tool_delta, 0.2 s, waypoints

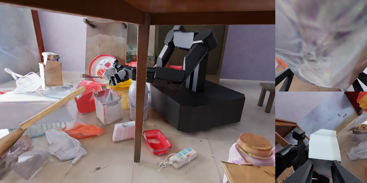R -159 300 1251, -42 -12 -90, -72 64 25, 31. L -162 358 1181, -59 60 54, 63 -8 77, 97. Camera 731, 0 34 94, 100 0 0

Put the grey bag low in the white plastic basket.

R500500500501500500485 L496499486500500500502
